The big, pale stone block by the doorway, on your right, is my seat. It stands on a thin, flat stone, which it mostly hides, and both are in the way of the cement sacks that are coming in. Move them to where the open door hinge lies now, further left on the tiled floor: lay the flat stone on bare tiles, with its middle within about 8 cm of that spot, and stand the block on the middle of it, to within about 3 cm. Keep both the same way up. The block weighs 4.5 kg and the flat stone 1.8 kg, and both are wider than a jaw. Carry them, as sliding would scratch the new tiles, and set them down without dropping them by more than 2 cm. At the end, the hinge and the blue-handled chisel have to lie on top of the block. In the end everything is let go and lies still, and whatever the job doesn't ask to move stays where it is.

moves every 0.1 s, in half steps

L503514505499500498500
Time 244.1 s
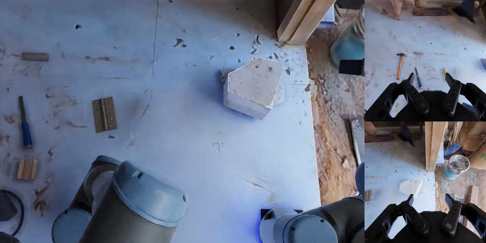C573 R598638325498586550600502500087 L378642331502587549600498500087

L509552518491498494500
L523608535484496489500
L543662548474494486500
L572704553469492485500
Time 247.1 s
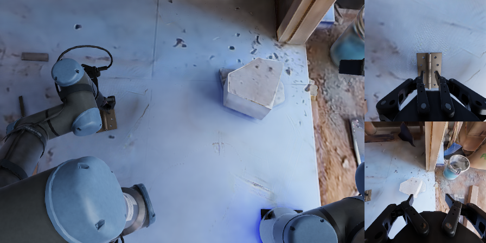C573 R598638325498586550600502500087 L428738332500600499598500520036

L500506500
L500504500
L500506500
L500506500
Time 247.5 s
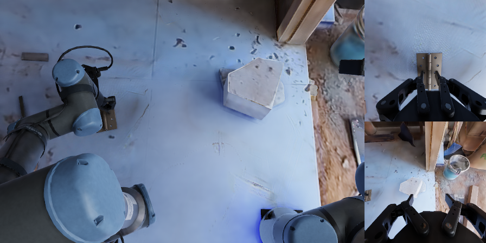C573 R598638325498586550600502500087 L428739332500600499598500520036

L500506500
L502506499
hold
L502504499
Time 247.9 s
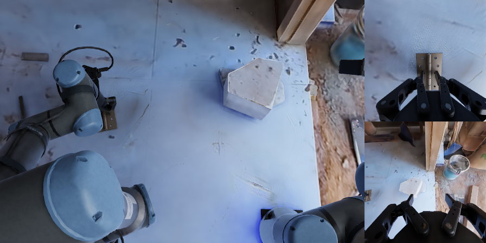C573 R598638325498586550600502500087 L429740332500600499598500520036

L500504500
L500506500
hold
hold
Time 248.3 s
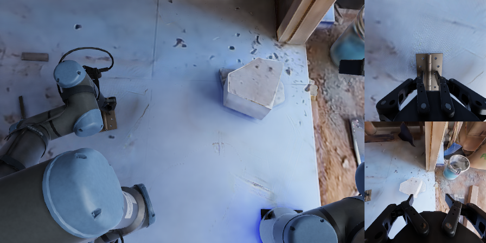C573 R598638325498586550600502500087 L429741332500600499598500520036

L499502498
L499504498
L500506500
L500506500
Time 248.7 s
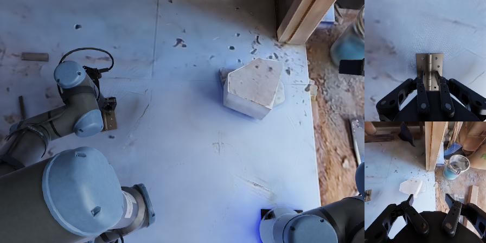C573 R598638325498586550600502500087 L428741332500600499598500520036

L500504500
L500500500
hold
L500498500
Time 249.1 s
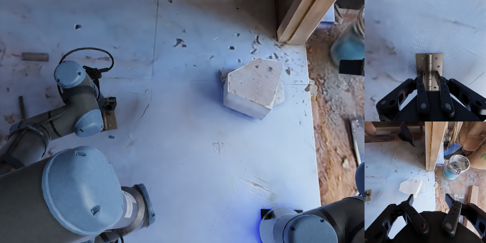C573 R598638325498586550600502500087 L428742332500600500598500520036

hold
L500496500
L500496500
L500496500
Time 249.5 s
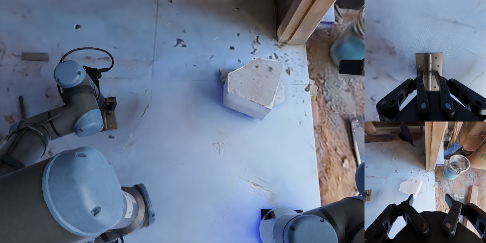C573 R598638325498586550600502500087 L428741332500600499598500520036

hold
hold
hold
L500498500500500500464
L500496500500500500464
